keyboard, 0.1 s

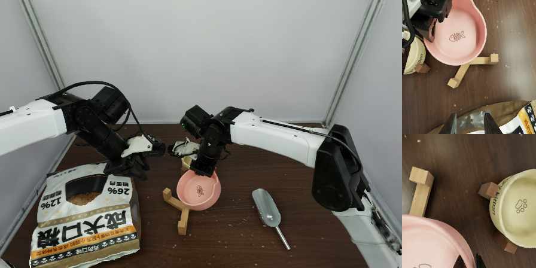R -8 556 512, -25 93 27, 30 -19 93, 13. L -150 468 424, 53 85 4, -9 11 -99, 28. Camera 669, 0 63 78, 100 0 0

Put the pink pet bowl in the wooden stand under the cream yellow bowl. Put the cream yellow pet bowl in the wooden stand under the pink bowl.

R> a3 f5 s1 x13 L> a2 s1 x1
